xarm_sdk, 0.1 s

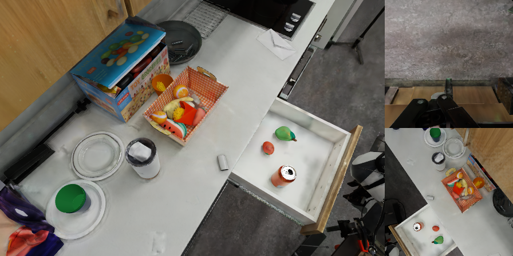R 288 -238 67, 11 3 -99, -29 96 -1, 53. Camera 514 348 1004, 34 -29 -89, -64 -77 0
arm.set_servo_cartesian([288.3, -237.6, 66.5, -179.5, 6.7, -162.8])
arm.set_gripper_position(512)

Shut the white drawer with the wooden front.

arm.set_servo_cartesian([310.6, -228.7, 68.3, -179.9, 7.9, -163.3])
arm.set_gripper_position(514)
